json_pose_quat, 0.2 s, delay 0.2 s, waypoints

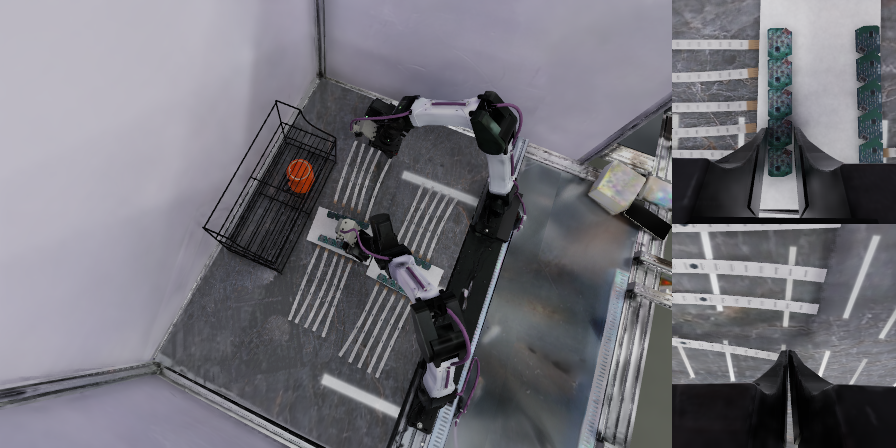R 390 -339 32, 19 4 -98, 12 -99 -2, 0. L 380 15 29, 76 5 -65, 6 -100 -1, 23. Camera 305 291 1142, 12 -28 -95, -91 -42 1
{"right": {"position": [0.390, -0.339, 0.032], "rotation": [0.017, -0.994, -0.057, -0.095], "gripper": 0.000}, "left": {"position": [0.380, 0.015, 0.029], "rotation": [0.015, -0.908, -0.024, -0.417], "gripper": 0.023}}

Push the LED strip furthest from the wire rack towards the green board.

{"right": {"position": [0.398, -0.337, 0.027], "rotation": [0.010, -0.991, -0.059, -0.121]}, "left": {"position": [0.380, 0.015, 0.024], "rotation": [0.017, -0.909, -0.023, -0.415], "gripper": 0.000}}
